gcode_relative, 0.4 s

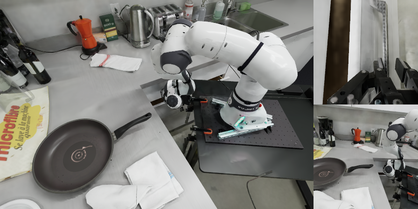R 234 -302 145, -23 -60 -76, -45 76 -46, 27. Camera 360 507 1100, 5 -64 -77, -100 -7 0

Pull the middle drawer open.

G91 G1 X8.7 Y4.6 Z16.8 A-0.2 B-1.3 C-3.9 S26.5
